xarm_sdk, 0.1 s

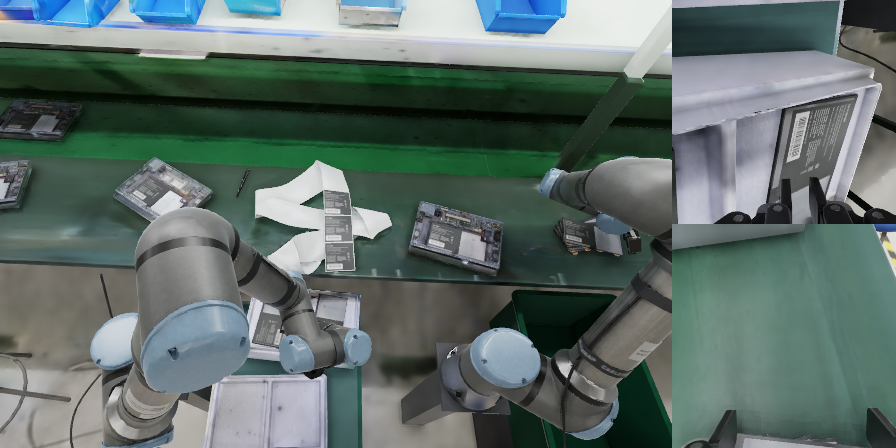R 397 -907 29, -16 -51 -84, -99 13 11, 87. L 127 93 -83, 34 59 -73, -5 79 62, 16. Camera -193 -28 975, 54 0 -84, 4 -100 3
right.set_servo_cartesian([397.4, -906.9, 28.8, 172.5, -31.8, -93.5])
right.set_gripper_position(846)
left.set_servo_cartesian([127.2, 92.8, -83.2, 139.7, 17.4, 169.4])
left.set_gripper_position(155)

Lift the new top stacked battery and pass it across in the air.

right.set_servo_cartesian([388.9, -904.4, 39.9, 174.2, -31.4, -94.1])
right.set_gripper_position(695)
left.set_servo_cartesian([126.8, 77.3, -81.4, 139.8, 17.4, 169.5])
left.set_gripper_position(180)
